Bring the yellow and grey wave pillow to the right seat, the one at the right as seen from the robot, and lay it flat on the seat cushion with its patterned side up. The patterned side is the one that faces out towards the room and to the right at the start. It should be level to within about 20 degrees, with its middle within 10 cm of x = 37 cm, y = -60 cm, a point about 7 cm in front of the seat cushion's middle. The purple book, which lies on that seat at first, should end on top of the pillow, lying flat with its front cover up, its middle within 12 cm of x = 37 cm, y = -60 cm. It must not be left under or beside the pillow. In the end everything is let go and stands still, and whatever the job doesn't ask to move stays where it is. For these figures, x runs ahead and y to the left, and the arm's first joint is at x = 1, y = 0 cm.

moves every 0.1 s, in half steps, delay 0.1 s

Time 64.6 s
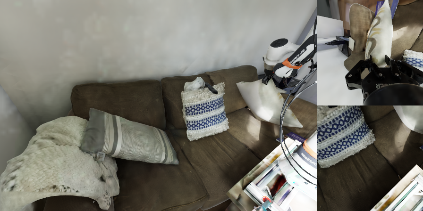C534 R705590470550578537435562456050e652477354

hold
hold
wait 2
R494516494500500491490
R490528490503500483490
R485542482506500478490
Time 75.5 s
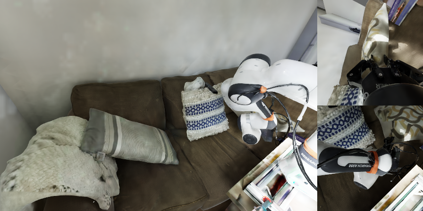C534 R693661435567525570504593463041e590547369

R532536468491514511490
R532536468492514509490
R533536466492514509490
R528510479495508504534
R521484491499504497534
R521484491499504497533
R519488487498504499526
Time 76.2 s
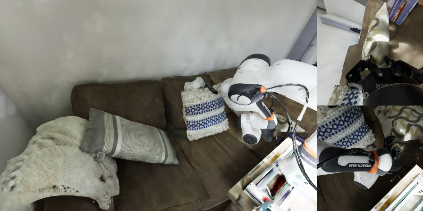C534 R694659436566524571505593465057e590547369

R517496482496506500517
R515502477495506502509
R512506475493506501500
R511506472492506502500
R510506474492506502500
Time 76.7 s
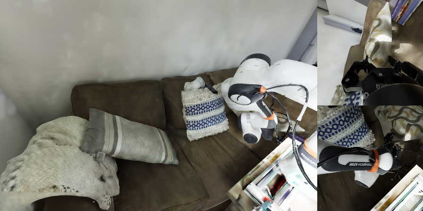C534 R695658437567522571506594465074e590547369

R508508477494506503500
R503508483494504503500
R496508491495504504500
R493504496
R493502501
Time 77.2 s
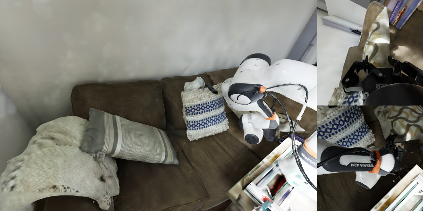C534 R697659434568524569505593463074e591546370

R495500502
hold
hold
hold
hold
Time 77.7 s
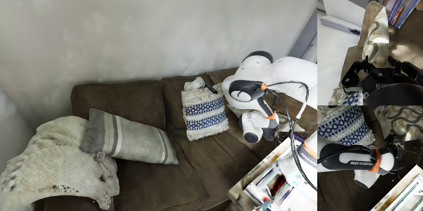C534 R696659434568525568503593462074e591543370

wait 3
R482488492499502502500
R462478481497504505500
R441456462489514515500
R423436445486522524500
R430420440485530531500
R443414438484534537500
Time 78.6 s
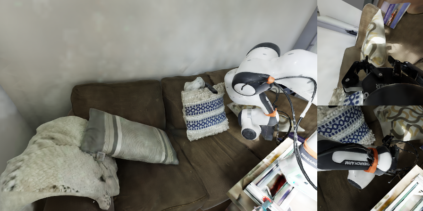C534 R689656430570534563495590457074e592534368

R466420442485538540500e595306478
R480428445485540542500
R490438453487540543500
R496446459489540544500
R498452467491540545500
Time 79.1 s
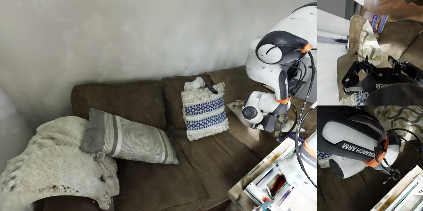C534 R684643421570558542462580453074e607503364

R498456471492540546500
R495458476493540544500
R495460481495540545500
R490462485498538545500
R488464489498538545500
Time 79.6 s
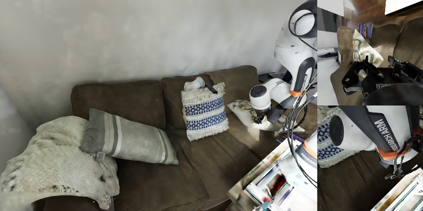C534 R686636418561576522433564463074e628486360

R487466490500540546500
R486466492500540546500
R487466495501540547500
R487466495502540545500
R489468496501540542500
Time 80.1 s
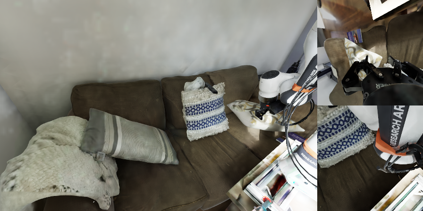C534 R685631417544589510413545480074e648477354

R487472495501542539500
R488474493502542538500
R488478493500542537500
R490486494500530525500
R491492495498518515500
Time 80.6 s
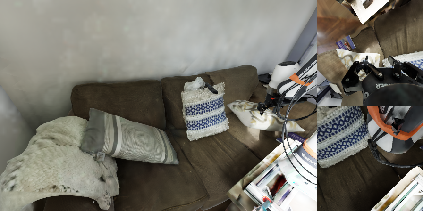C534 R685626417521598504402521506074e662474345

R492496493496510507500
R494500494496506503500
R496500495495506502500
R497500496496504500500
hold
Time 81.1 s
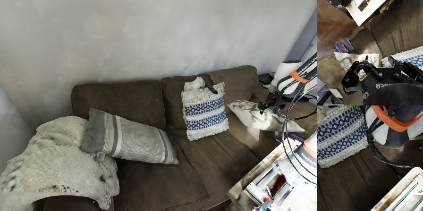C534 R684626416518598503402518509074e665473343

hold
R497498505
R499498506
R502498505
R504498505
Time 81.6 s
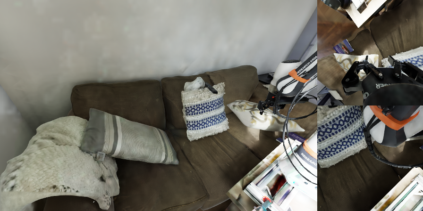C534 R683626416518598502402518510074e665473343

R505500503
R503500502
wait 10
R503498499501514510500
R504494500503526520500
R506492501503536527500
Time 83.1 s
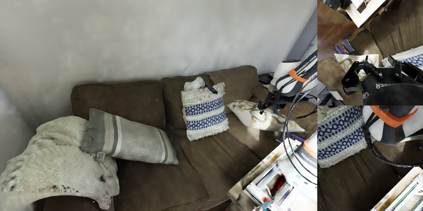C534 R684626416517599501402516513074e664473343

R507490499504540530500
R506494497501542531500
R506498494501544531500
R512506491499544530500
R523512488498546524500
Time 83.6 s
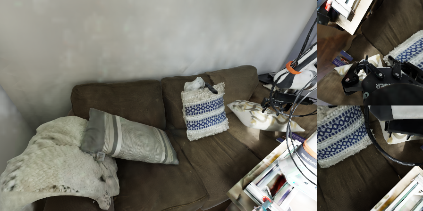C534 R686625415497600500410498544074e663474344

R546526480496546516500
R564538476492548507500
R579550469489546499500
R588562462487544495500
R577556465488534493500
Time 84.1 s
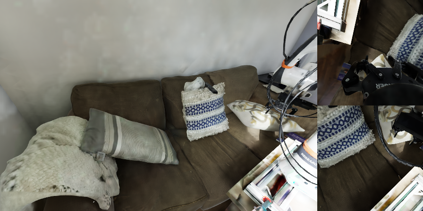C534 R694631412488599501429491570074e655477354

R579560466489532491500
R580562472492532489500
R580562472494532490500
R588566474496532486500
R594570475499532486500
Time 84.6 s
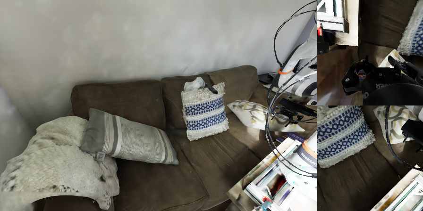C534 R704639407491600498444496583074e650484368

R598572477500532484500
R578556480501522487500
R579556482501522487500
R583558487504526484500
R592564488507530483500
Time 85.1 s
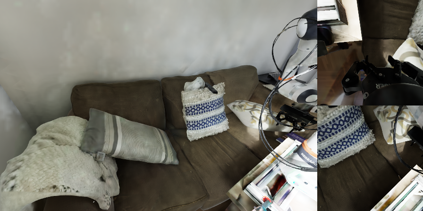C534 R717650405497600501461498592074e654495381

R577552486505522487500
R581556486504524489500
R586558491507526488500
R594564496510530487500
R579552490507522488500
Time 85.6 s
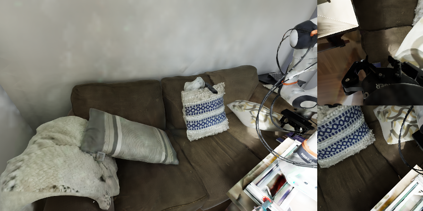C534 R727658406502600506475495597074e659503388

R582556489509522489500
R585558493510524490500
R592564496513528489500
R577554490509522492500
R578558489513520493500
